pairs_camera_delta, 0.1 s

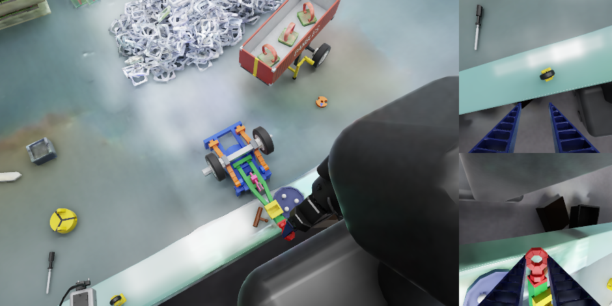R 145 194 850, -35 68 64, -74 22 -64, 31. L -267 366 751, -20 5 98, 96 -19 20, 42. Camera 918, 0 -35 -94

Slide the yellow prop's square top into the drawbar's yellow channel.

R: position x=+0 y=+0 z=+0 rotation rx=+0.0 ry=-0.1 rz=+0.0 grip=-31 | L: position x=+17 y=-5 z=+13 rotation rx=+12.6 ry=-6.2 rz=-5.0 grip=+1
